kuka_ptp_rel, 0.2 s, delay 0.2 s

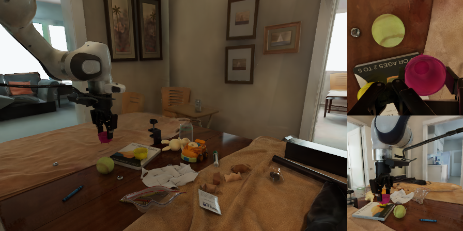R joints 61 22 -32 -116 16 135 9, 517 306 124, 0 2 -100, -20 98 1, 58. Camera 207 -453 415, 64 72 -26, 75 -66 -1

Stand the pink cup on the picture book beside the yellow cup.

PTP_REL {A1 -4.89, A2 4.84, A3 3.68, A4 6.29, A5 -0.62, A6 -0.89, A7 -3.88}
GRIP(18.4)
